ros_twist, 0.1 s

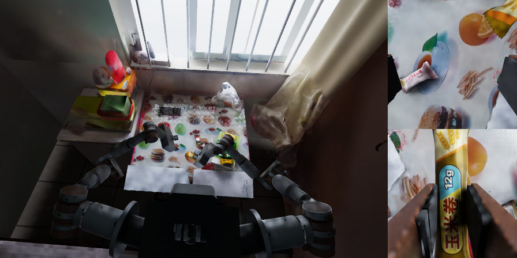R 423 -9 85, 20 38 -90, 89 -46 0, 19. L 489 139 134, 14 -39 -91, -94 -34 0, 72. Camera -93 -3 1249, 53 2 -85, 6 -100 1

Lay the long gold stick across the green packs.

right_twist: {linear: {x: 0.088, y: -0.207, z: 0.086}, angular: {x: 0.00, y: 0.01, z: -1.09}}
right_gripper: {position: 0.016}
left_twist: {linear: {x: 0.000, y: 0.000, z: 0.000}, angular: {x: 0.00, y: 0.00, z: 0.00}}
left_gripper: {position: 0.072}
